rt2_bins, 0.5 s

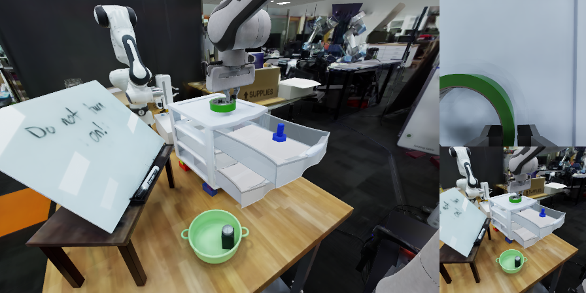R 637 -18 349, 0 0 -100, 11 -99 0, 12. Camera 74 387 536, 74 -45 -50, -54 -84 -3

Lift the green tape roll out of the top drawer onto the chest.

0 135 128 117 128 128 128 255
